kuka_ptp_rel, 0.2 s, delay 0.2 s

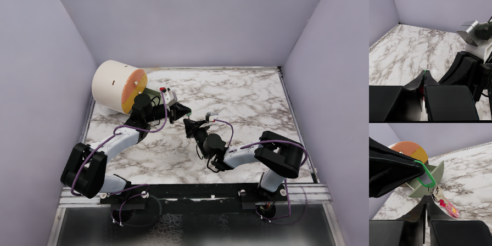R joints 62 96 32 72 38 23, 281 25 189, 92 39 8, 38 -80 -46, 3. L joints -27 79 42 37 46 0, 295 24 251, 30 -95 -1, -95 -30 2, 2. Camera -173 44 954, 50 -1 -87, -2 -100 0

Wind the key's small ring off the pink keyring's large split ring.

R: PTP_REL {A1 -0.61, A2 -0.54, A3 -0.61, A4 0.05, A5 -0.61, A6 0.10}
L: GRIP(0.0)
